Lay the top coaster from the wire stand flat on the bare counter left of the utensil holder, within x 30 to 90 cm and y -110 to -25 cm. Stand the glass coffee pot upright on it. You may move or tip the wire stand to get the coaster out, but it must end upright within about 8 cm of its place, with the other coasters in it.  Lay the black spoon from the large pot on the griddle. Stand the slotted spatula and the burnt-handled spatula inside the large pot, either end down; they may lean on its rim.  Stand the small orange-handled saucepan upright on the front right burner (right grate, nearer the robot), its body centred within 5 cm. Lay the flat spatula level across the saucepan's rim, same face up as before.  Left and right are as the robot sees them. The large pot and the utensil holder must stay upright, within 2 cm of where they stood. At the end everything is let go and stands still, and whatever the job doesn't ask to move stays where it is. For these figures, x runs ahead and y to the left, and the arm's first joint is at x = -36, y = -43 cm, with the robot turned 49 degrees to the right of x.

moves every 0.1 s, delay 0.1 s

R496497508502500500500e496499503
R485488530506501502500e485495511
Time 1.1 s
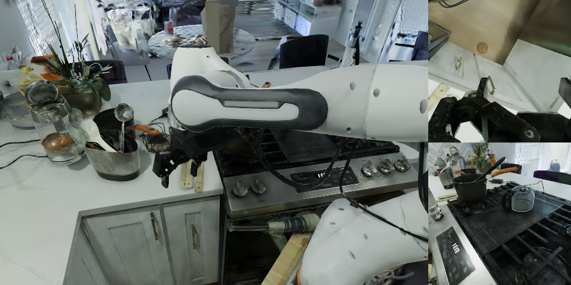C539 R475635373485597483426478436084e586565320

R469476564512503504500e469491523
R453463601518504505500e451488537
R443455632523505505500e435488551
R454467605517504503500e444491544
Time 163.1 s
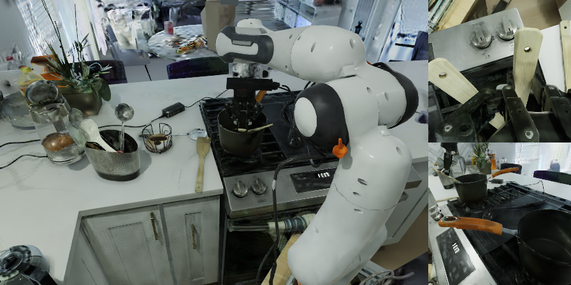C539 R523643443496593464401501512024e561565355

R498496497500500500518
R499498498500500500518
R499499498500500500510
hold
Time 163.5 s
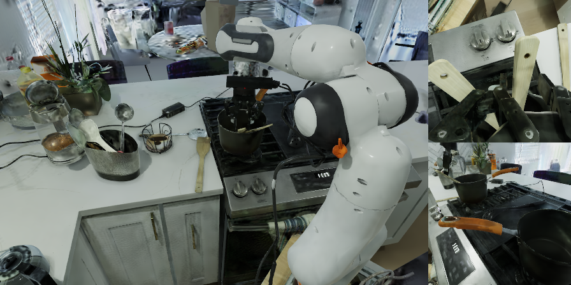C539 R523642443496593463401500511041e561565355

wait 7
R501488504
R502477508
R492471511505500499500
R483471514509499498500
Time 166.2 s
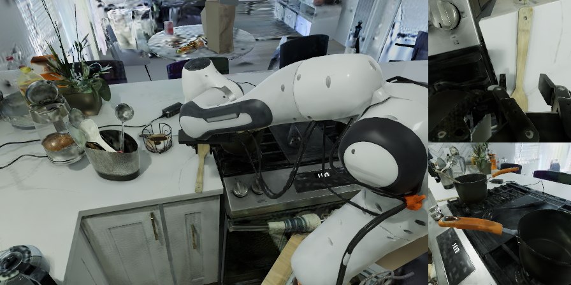C539 R489657429502598519400501505041e568562332

R494519491510499501500
R494518492509499501500
R494515493508500501500
R495513495507500500500
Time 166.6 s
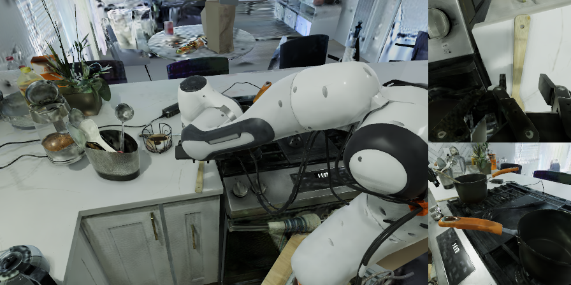C539 R487664425502597526400501505041e568562330

R496510496506500500500
R496508498506499501500
R496508499506499501500
R497508499506499501500
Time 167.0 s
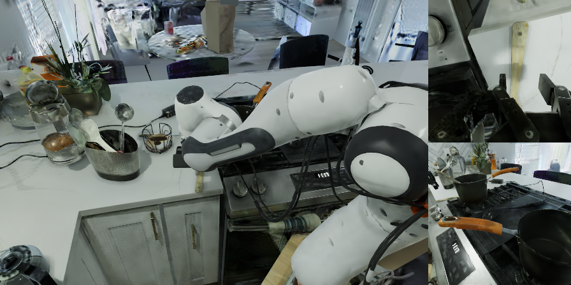C539 R486667423503596529400501505041e567562329

R497508498505499501500
R497507499505499501500
R498504501504500501500
R499502502504500501500
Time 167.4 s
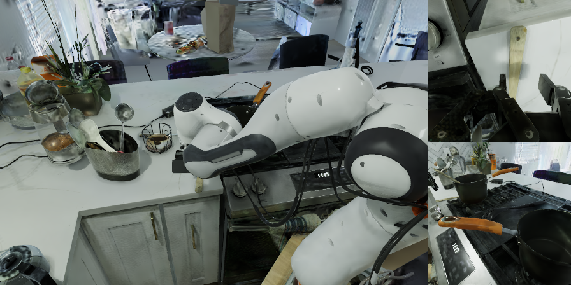C539 R485669422502595531400501505041e567562329

R499501503503500501500
R500500504503499501500
R500500504503499500500
R500501503
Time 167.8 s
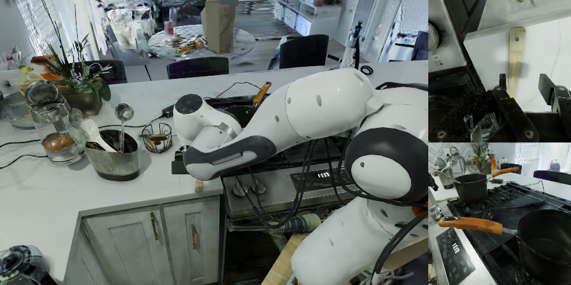C539 R485669422502595532400500505041e567562329

R501500502
hold
hold
hold
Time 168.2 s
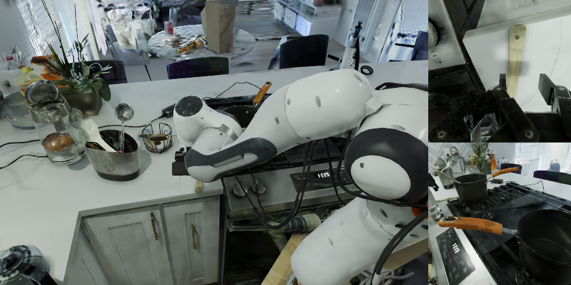C539 R485670422502594534400500504041e567562329

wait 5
R500510504
R501520508
R500530513
R499536515
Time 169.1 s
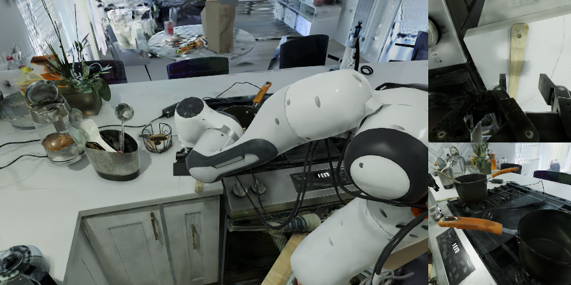C539 R485670423502594535400500504041e567562329

R497531513
R495528511
R494525510
R494518508
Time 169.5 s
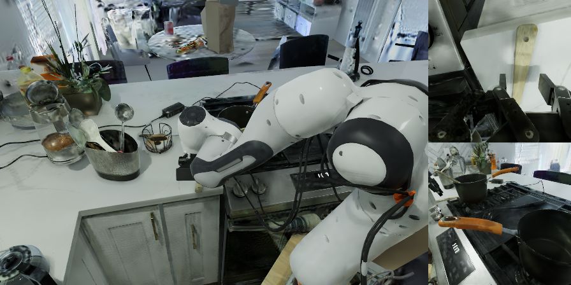C539 R486678426502594535400501504041e563562334

R495517507
R495516506
R495512506
R495513505
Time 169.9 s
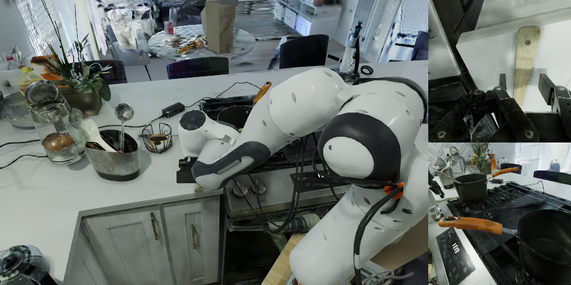C539 R486682427502594535400501504041e561562337

R495513505
R495513505
R495514504
R496515504
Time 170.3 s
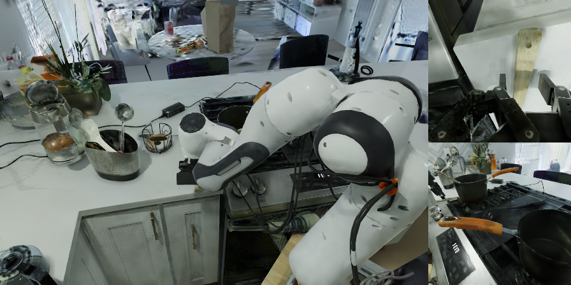C539 R486685428502594535400501504041e560563339

R496515504
R496513504
R496510504
R496507503
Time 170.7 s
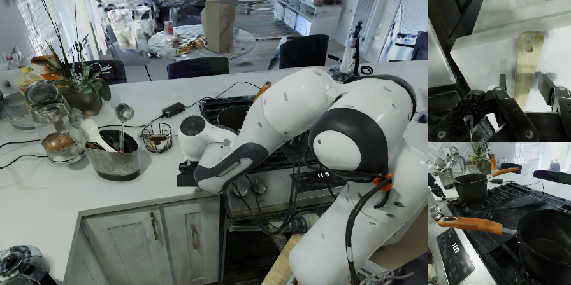C539 R486687428502594535400501504041e559563340

R496506503
R496505503499500501460
R496505503499500501460
R497505503499500500461
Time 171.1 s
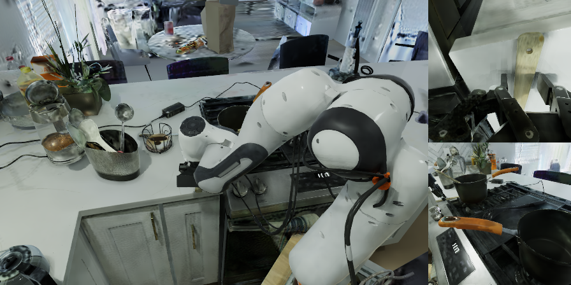C539 R486688428502594535400500504033e558563341

R498503503500500500471
R498502502500500500477
R498502502500500500477
R499502501499500500477
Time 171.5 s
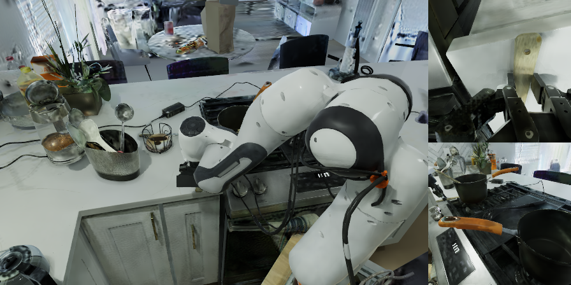C539 R485688428501594535400500504023e558563342

R499502501
R500502500
R500502500
R501502499
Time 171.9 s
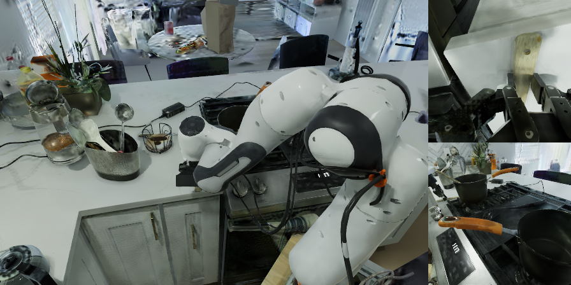C539 R485688429501594535400500504023e558563342

R501502499
R501502499
R501502499
R501502499
R501502499
R501502499
R501502499
R501502499
R501491499
R501481499
R501463499
R502446498
R504427496
R504415493
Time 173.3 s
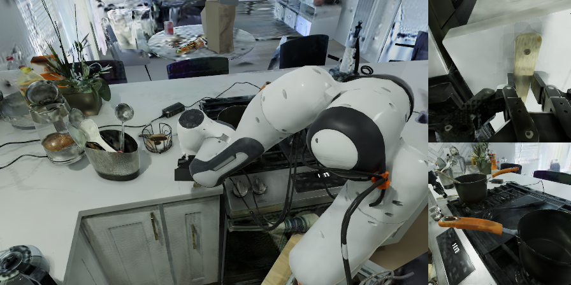C539 R484682431501594534400499505023e559563340

R505408490
R505430488
R506432488
R506432488
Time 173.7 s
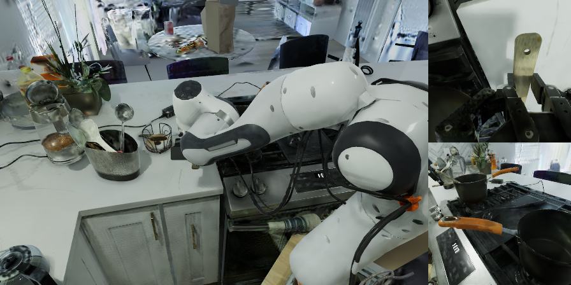C539 R483661432501593535400499505023e565562331

R505424488
R503417489
R503415488
R503427487
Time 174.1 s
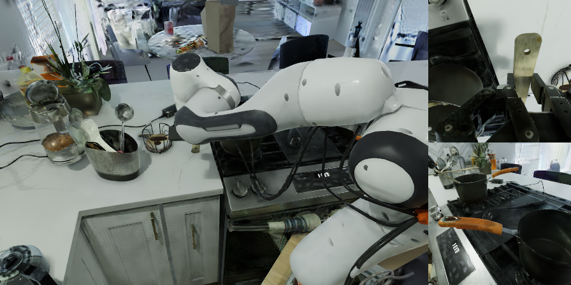C539 R484645432502593536400500506023e568562327

R503439487498498500490
R502461487497498500490
R502478487497498500490
R502488487497498500490
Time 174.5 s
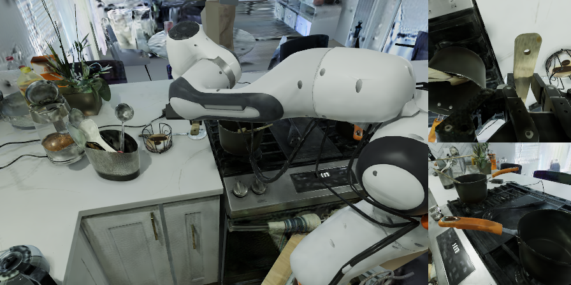C539 R484627432502593537400500506023e570562325

R502492487497498500490
R502493487497498500490
R502493487497498500490
R502492489497498500490
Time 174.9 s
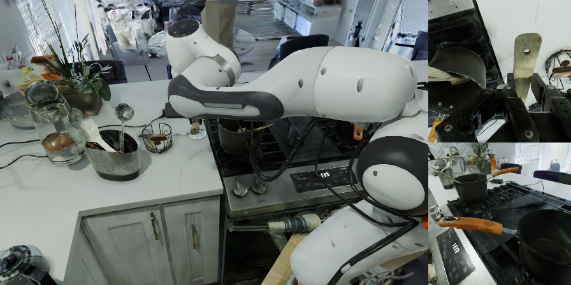C539 R484625431502593536400500506023e571562325

R503493492
R503495495
R502498498
hold
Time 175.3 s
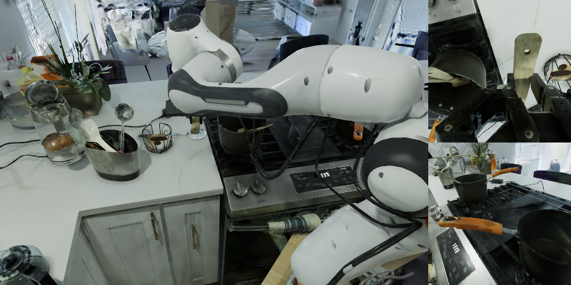C539 R485624429502594534400500504023e572563324

R500502500
R500503500
R500503500
R500503500
R500502500
R500502501
hold
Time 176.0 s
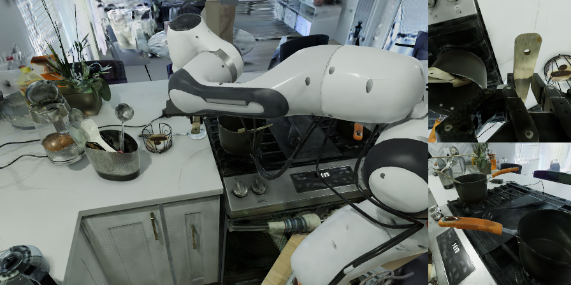C539 R485623429502594534400500504023e572563324

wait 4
R505500510500503501490e498500503
R523500535500511502490e491498512
R553501570499524503490e483497527
R593502608498538503490e476497546
R576501593499531502490e478498543
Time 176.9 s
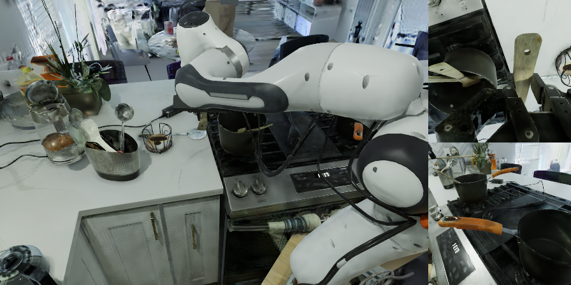C539 R494624438504595532401499516023e571562326

R607505606499539502490e478500559
R572504573500528500490e484501546
R615506585500539499490e488505558
R585503561500529498490e492505545
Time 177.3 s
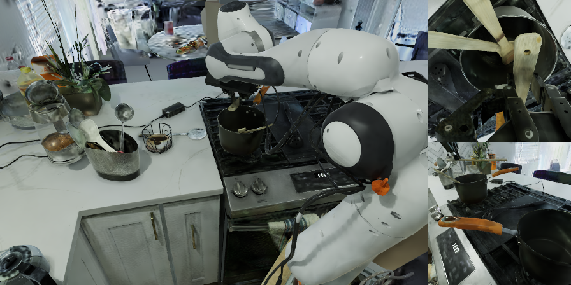C539 R523627465511596527413497549023e566562338

R636507569500540498490e499509558
R601505549500530497490e499508545
R646510548499540496490e507513556
R605506533499530496490e505511543
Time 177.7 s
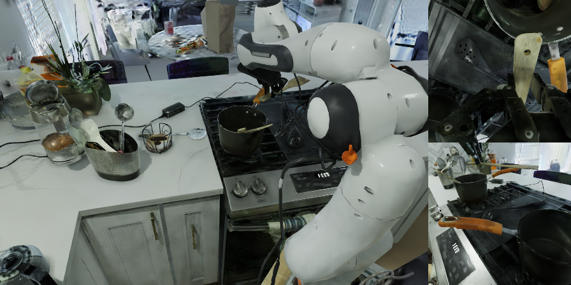C539 R557630483518596521433496575023e566564350

R639510527499537495490e514516551
R656513517499539494490e522519552
R620509511499531494490e519516542
R612509504499528495490e520517539
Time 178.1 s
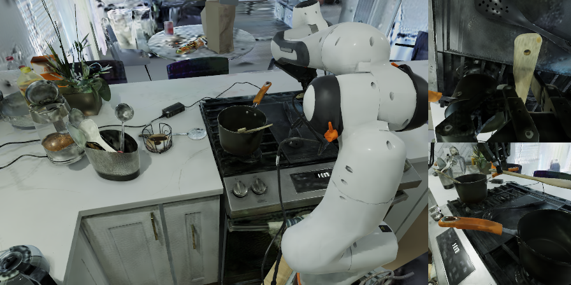C539 R598634491527595513463498593023e569567362

R576506501499521495490e515514530
R545500502499515496490e509510521
R523497503499509496490
R508495504499505497490
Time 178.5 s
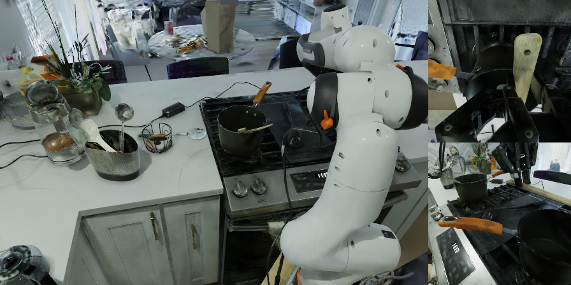C539 R622637491531595507481499598023e573570369

R503494503499503497490
R503495502499503497490
R503496501499503497490
R502497502499502498490
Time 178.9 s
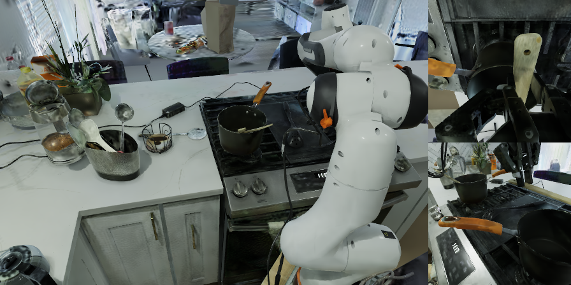C539 R623636492532594506483499599023e574570370

R501499502
R502500501
hold
hold
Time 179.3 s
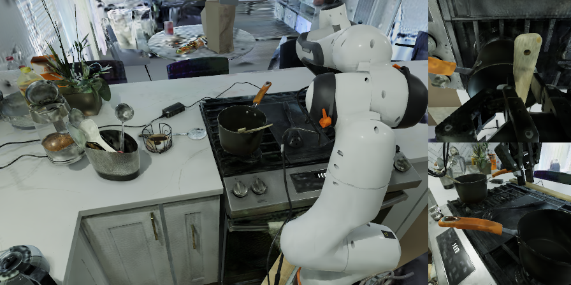C539 R623636492534594505484500599023e574571371

hold
hold
hold
hold
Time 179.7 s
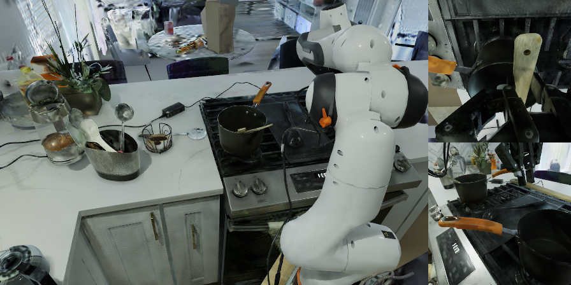C539 R623636492534594505485500599023e574571371

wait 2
R499512496
R499523492
R500523492
R500527492
R500526492
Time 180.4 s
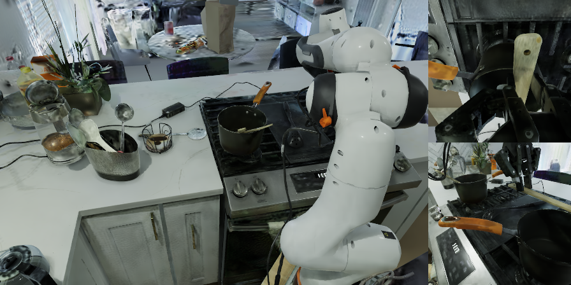C539 R623640491533594503485502599023e574571371

R500525492
R499521492
R499517493503500499490
R499513493503500499490
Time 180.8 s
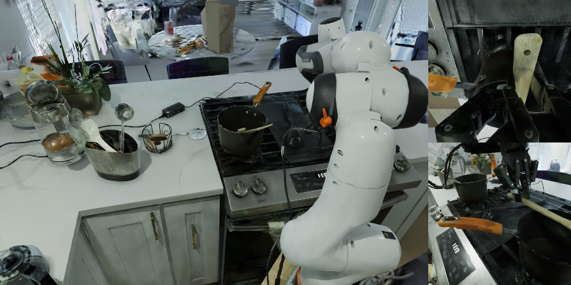C539 R624647490533594502485503599023e574571371

R498511494503500500490
R498508495503500500490
R498508495504500500490
R498508496504500500490
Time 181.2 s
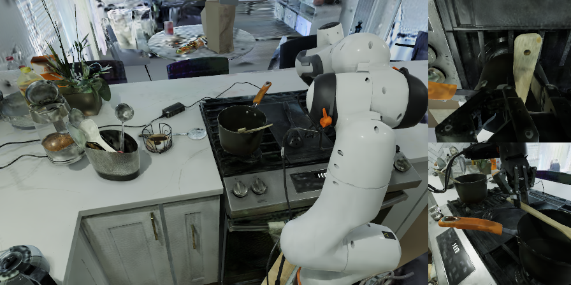C539 R624651489534594502485503599023e574571371

R499510496503499500490
R499508496503499500490
R499506496503500500490
R499505496503500500490
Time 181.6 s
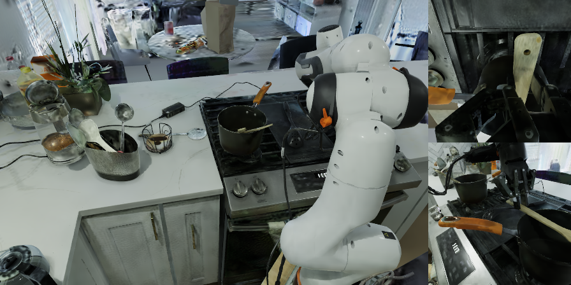C539 R624652489534594503485503599023e574571371

R499505496
R499505496
R499504496
R499504495
R498504495
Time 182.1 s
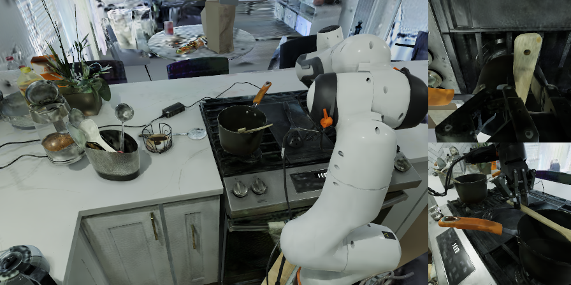C539 R624653489534594505485501599023e574571370

R499504495
R499504496
R499504498
R500503499
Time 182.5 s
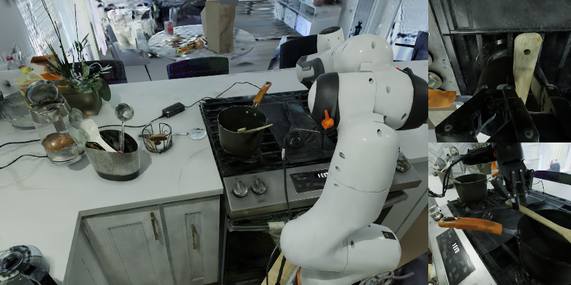C539 R624653488534594506484499599023e574570369

R500503500
R500503500499500500527
R500503500499500500527
R500503500499500500527
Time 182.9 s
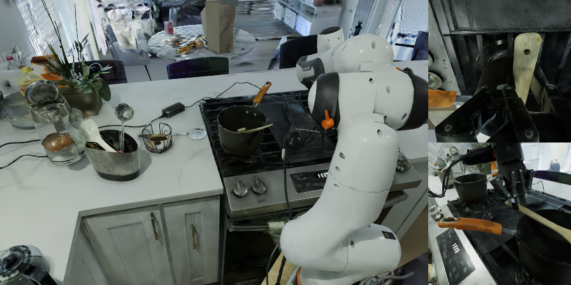C539 R623653488534594506484500599027e574570368

R501499503500500500518
R501494506501500499509
R501494506
R501494506
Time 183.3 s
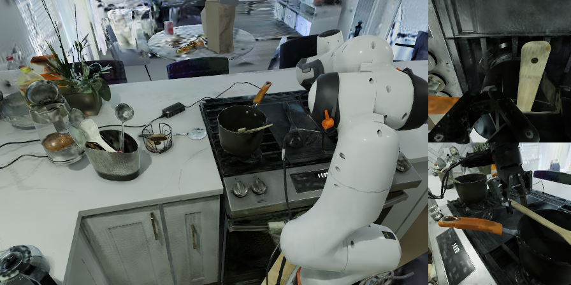C539 R623655486533594504485501599049e574570368

R501495506
R501496504
R501499503
hold
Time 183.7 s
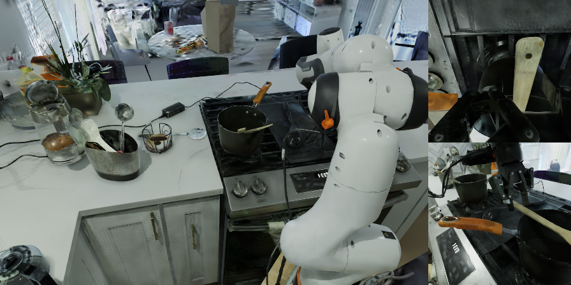C539 R623653488534594506484500599049e574570368

R501502500
R499491500
R497480500
R494467497
R492458492
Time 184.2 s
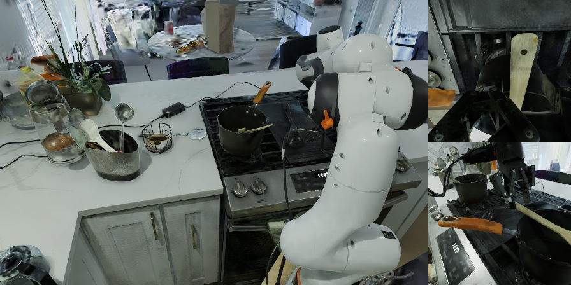C539 R623651489534594507484499599049e574570368

R488445484
R485436478
R484439477
R485447477498498502500
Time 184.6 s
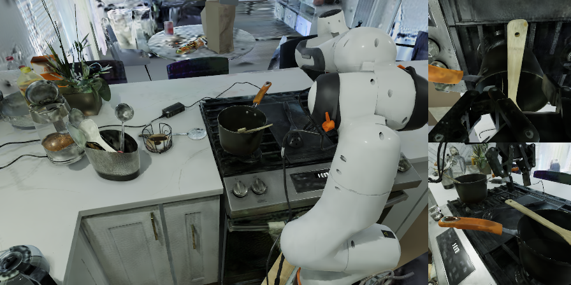C539 R621637488535593507486498599049e573568366

R489467482497498502500
R492484486497498502500
R494496490497498502500
R495501492497497502500
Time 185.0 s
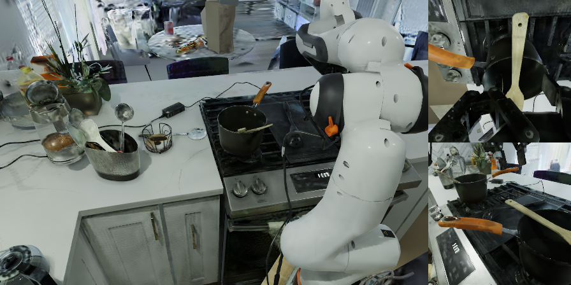C539 R620626485535593507487497599049e572567362

R495501492497497502500
R495501492497497502500
R495501493497498502500
R496500495
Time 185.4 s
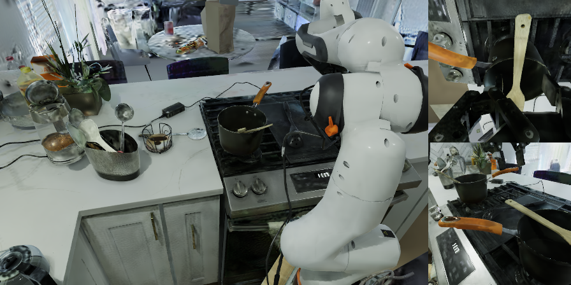C539 R619626484535593506485499599049e572567362

R497499497
R498498498
R500498499
hold
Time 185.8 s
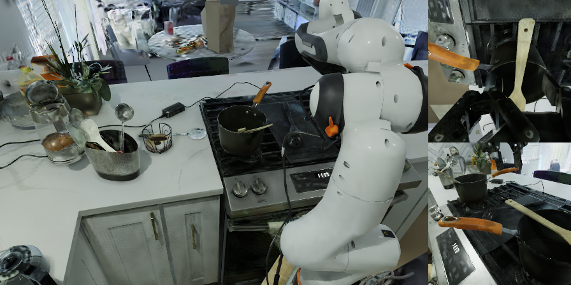C539 R618626483534594505484501599049e572567361

hold
hold
hold
hold
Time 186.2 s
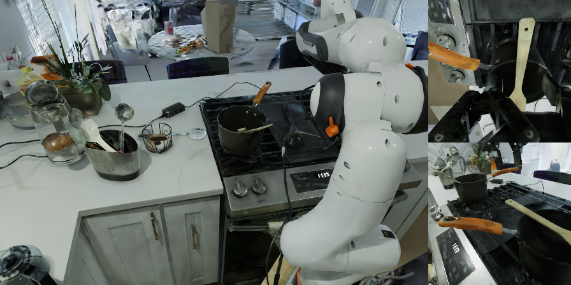C539 R618626482533594505484500599049e572567361

hold
hold
hold
hold
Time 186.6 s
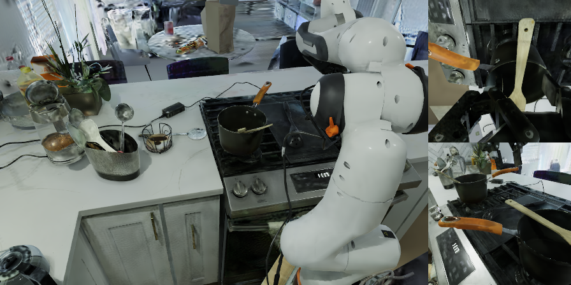C539 R618626482533594505484500599049e572567361

hold
hold
hold
hold
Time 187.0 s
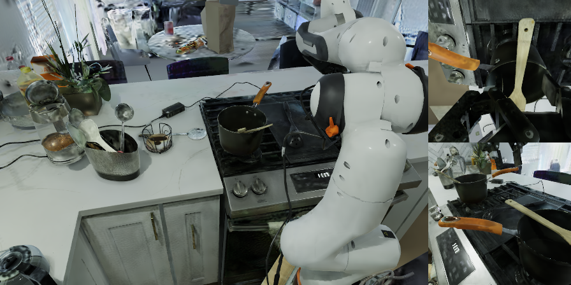C539 R618626482533594505484500599049e572567361

hold
hold
hold
hold
